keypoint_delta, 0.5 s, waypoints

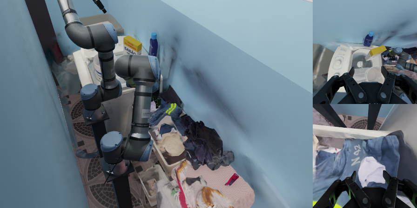R -19 1179 1323, -4 100 -2, -52 0 85, 87. L -363 548 1592, 43 88 19, 45 -3 -89, 88. Camera 1306, 0 66 75, 100 0 0

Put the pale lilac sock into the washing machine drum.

R496510505501500499501499499
